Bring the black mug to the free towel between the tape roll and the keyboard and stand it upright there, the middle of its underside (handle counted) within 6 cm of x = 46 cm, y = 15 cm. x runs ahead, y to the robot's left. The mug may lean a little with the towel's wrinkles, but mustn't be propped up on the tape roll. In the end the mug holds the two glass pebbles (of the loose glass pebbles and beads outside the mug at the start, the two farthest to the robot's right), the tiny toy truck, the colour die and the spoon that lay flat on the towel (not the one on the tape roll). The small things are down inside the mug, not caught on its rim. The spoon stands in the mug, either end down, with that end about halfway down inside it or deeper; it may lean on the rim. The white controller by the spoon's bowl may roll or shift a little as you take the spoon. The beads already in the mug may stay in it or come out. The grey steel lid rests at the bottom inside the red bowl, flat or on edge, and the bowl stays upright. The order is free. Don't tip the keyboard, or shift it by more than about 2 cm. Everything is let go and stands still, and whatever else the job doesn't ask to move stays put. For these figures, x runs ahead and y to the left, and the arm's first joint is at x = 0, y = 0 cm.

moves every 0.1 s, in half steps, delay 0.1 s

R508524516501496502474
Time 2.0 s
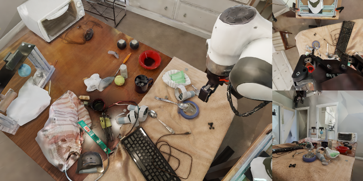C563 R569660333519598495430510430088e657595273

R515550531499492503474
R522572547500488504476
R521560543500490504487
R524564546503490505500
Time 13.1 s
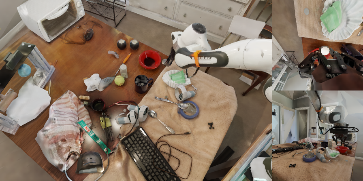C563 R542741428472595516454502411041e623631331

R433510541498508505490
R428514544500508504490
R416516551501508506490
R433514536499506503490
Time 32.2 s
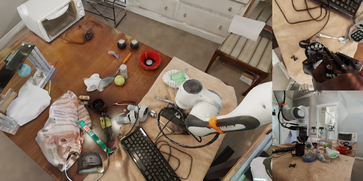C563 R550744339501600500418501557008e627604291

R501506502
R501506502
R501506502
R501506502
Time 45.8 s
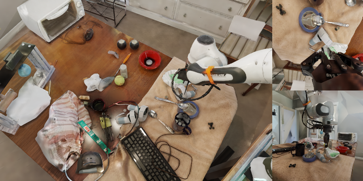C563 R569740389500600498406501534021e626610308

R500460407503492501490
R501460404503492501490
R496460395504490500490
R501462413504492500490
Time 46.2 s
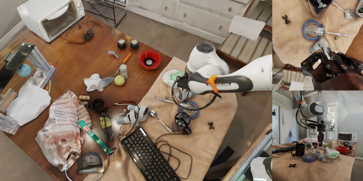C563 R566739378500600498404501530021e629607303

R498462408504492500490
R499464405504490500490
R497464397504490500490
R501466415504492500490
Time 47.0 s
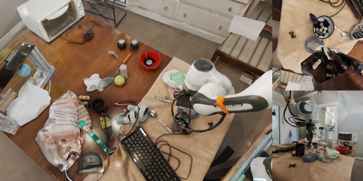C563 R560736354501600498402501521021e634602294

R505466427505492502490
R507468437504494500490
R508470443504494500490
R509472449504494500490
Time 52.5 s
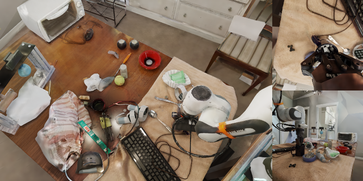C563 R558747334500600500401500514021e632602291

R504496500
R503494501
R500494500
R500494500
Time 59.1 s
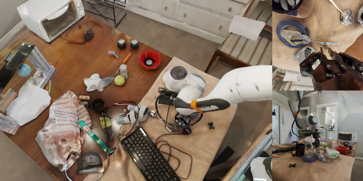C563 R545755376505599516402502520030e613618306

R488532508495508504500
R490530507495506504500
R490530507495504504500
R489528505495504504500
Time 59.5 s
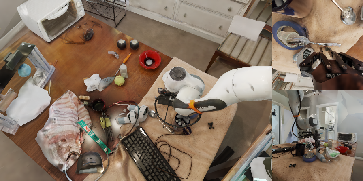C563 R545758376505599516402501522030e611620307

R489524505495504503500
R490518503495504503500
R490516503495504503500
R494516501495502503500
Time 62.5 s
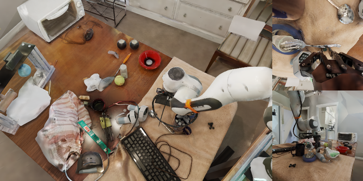C563 R543762376503599513404500528031e609622309

R505500497
R505500497
R505500497
R504500498
hold
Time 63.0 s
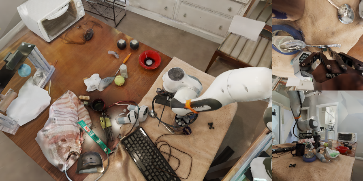C563 R543762376504599514404500529031e609622308

hold
hold
R502498499499500498470
R502500499499500498470
R502500499499500498472
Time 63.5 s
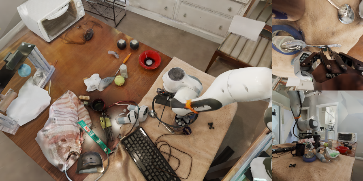C563 R543762376504599513404500529024e609622308

R500500500499500498481
R500498500500500500481
R498498501500500500481
R501490506
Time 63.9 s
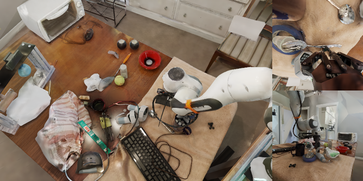C563 R544761376504599513404500529019e609622308

R502482513
R503442512
R503404510
R506376495498496501490
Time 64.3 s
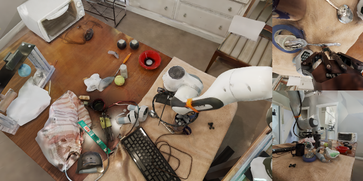C563 R544758377504599513404500529019e611620307

R511362477498490501490
R522388449496484500490
R531422425494478501490
R534452415494476501490
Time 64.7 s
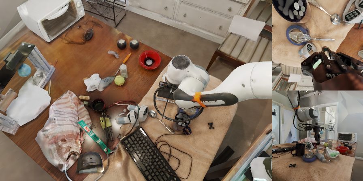C563 R544739374504599512404500527019e620611302

R538474408494474501490
R539484406492474502490
R537488407492474502490
R536486408493474503490
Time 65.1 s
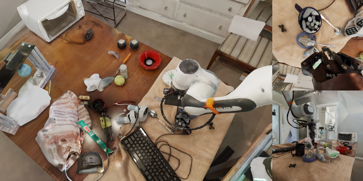C563 R549735361503600508401502516019e628605297

R534486408493474503490
R529486413492476506490
R520488435494482505490
R513488445495484507490
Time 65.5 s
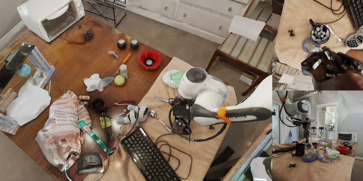C563 R555733348504600505400504505019e635601292

R511490453495486507490
R508492456495488507490
R504494462495490507490
R501494469495490507490
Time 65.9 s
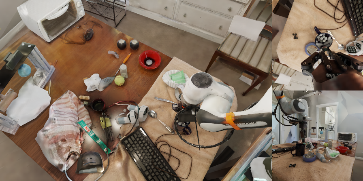C563 R558732341504600503400504499019e639599289

R499494474496492506490
R496496478496492506490
R496496478496494506490
R496496478496494506490
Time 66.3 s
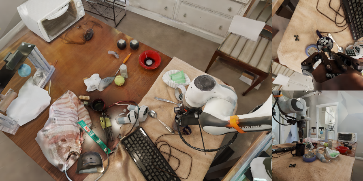C563 R559732337503600502400503495019e641598287

R495494480496494506490
R491494486496494506490
R489496492497496508490
R489496496498498505490
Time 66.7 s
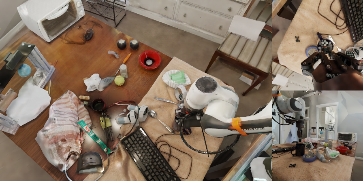C563 R560732334503600501400503493019e643598286

R489498496498498505490
R488498497498498505490
R488498497498498505490
R488498499498498505490
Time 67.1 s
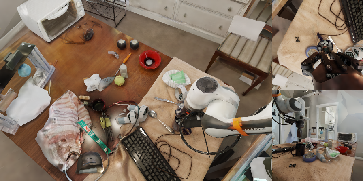C563 R560731334503600500400503493019e643597286

R490498503
R491498504
R494500505
R498502505
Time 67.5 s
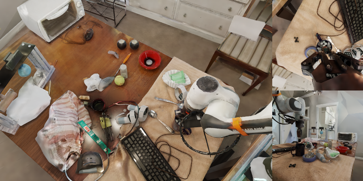C563 R559731333501600499400501492019e643597286

R500502504
R500502504
hold
hold
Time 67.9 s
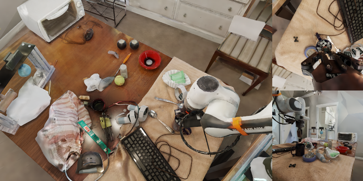C563 R559731334500600500400500492019e643597286

hold
hold
R500528500
R500548500
R502564499
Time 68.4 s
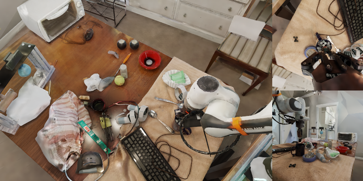C563 R559732334500600500400500492019e642598286

R502554499
R500548500
R498540501
R498534501
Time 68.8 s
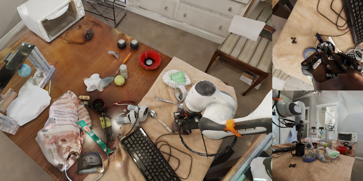C563 R559739334500600500400500492019e638599289

R498532501
R499528498
R499526498
R499526498
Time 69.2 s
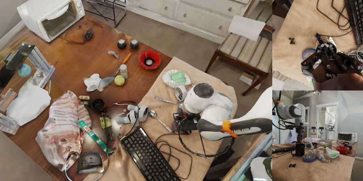C563 R559744334500600500400500492019e635600290

R500524500
R500522500
R500516500
R500510500
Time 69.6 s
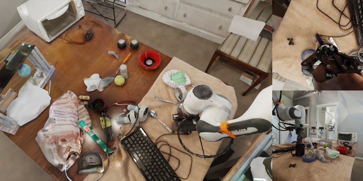C563 R559746334500600500400500492019e633601291

R500506500
hold
hold
R500502500500500500518
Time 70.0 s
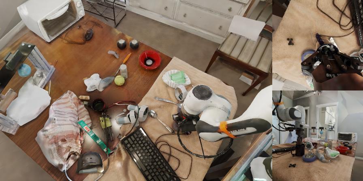C563 R559747334500600500400500492019e633601291

R500502500500500500518
R500500500500500500518
R500500500500500500509
R500456500
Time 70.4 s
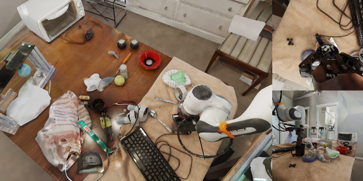C563 R559747334500600500400500492037e633601291

R500412500
R519380498
R540362496
R572402492
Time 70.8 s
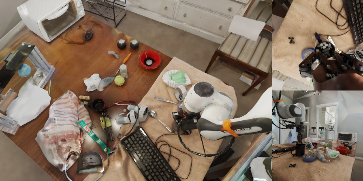C563 R558739334499600500400499492036e638600289

R597452489
R611496487
R617520486
R611526491
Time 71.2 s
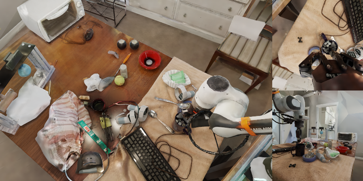C563 R569732334500600499400499493036e649596284

R604524495
R602524495
R602522495
R596520496
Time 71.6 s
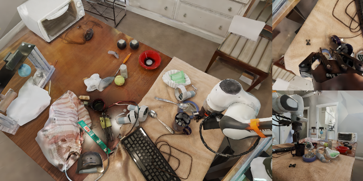C563 R583738333501600498400500493036e654595282

R574510498
R564508498
R554504501
R549506501
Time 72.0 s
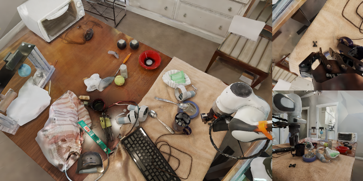C563 R593741332501600498400500493036e659595280

R546504503
R540502501
R534500501
R530498503
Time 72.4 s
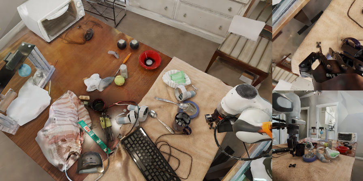C563 R598743332501600498400500493036e660595280

R529498504
R529498504
R526498503
R521498503
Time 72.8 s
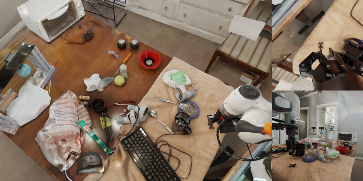C563 R602744332500600498400500493036e661595279

R515494504
R512494503
R511492504
R509492505
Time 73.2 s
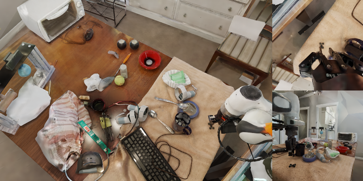C563 R603745331500600498400500493036e662595279

R510492506
R509492505
R505494502
R504498498
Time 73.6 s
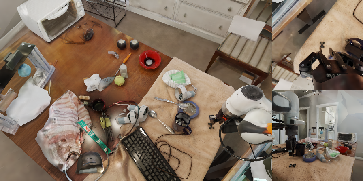C563 R604744332500600499400500491036e663595278

hold
hold
hold
hold
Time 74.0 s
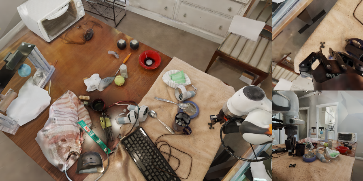C563 R604744332500600500400500491036e664595277

hold
R499530503500500500510
R499556503500500500510
R501568502500500500508
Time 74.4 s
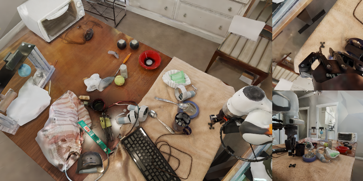C563 R604744332499600500400499492042e663595278

R504576503
R502570504
R498562505
R495554504
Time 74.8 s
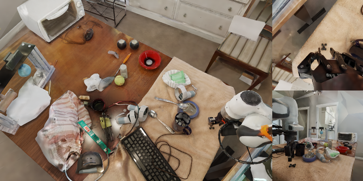C563 R605753332499600501400499493046e655596285

R494544505
R493538508
R491532509
R491530509
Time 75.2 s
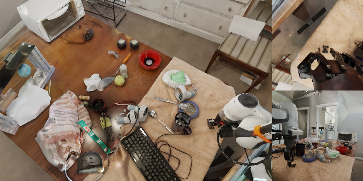C563 R606758331499600500400499493046e648597290

R490530507
R490528507
R489524505
R489518505
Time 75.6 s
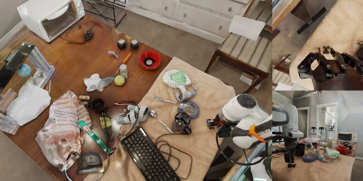C563 R606761332499600500400499493046e645598292

R489514505
R489510505
R491510504
R491510504
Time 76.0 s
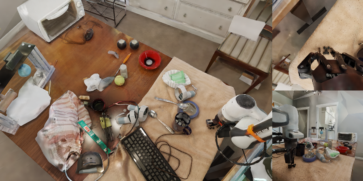C563 R606762332500600500400500493046e643599293

R493508503
R495508503
R496504502
hold
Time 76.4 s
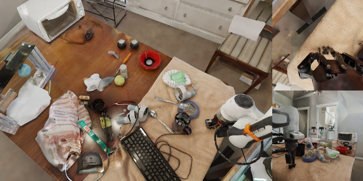C563 R605763333500600500400500492046e641600294

hold
hold
hold
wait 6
R502498499500502500460
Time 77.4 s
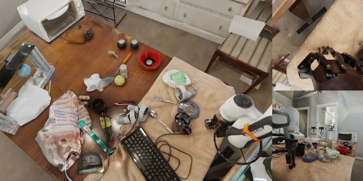C563 R604763333500600500400500492046e640600295

R502496499500502500460
R502496499500502500460
R502496499500500500467
R501498497500500500476
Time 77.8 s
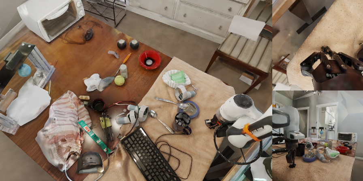C563 R604763333500600500400500492025e641600294

R503498496499500498476
R503452496499500498476
R505406496
R496366495
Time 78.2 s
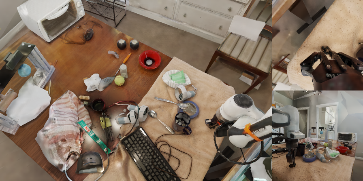C563 R604761333500600500400500492025e644599292

R488338494501496502490
R455348495501486502490
R426370498501476502490
R407414500502470499490
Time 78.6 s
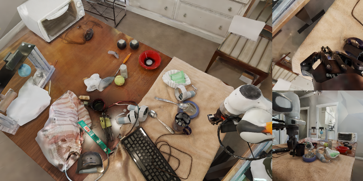C563 R600742333499600500401499489025e663595280

R400454504500468496490
R401484507499468494490
R427502509497476493490
R426508511496476491490
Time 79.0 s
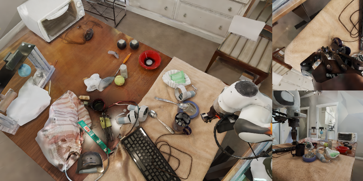C563 R586731332496600502403497475025e666595278

R417510513496474491490
R409506513496472491490
R421508511497478493490
R429510510497480493490
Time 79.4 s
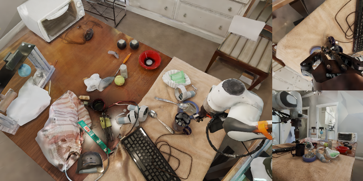C563 R575731333497600502406498465025e658595281

R437512508497482493490
R444510507495482494490
R449510505495484494490
R455510504495486494490
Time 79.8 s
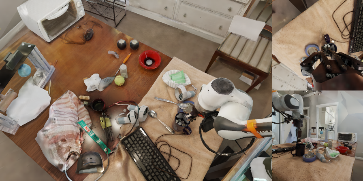C563 R567730333497600502409499458025e652596283

R461510503497488493490
R466510503497490493490
R470510501496490495490
R470510501496490495490
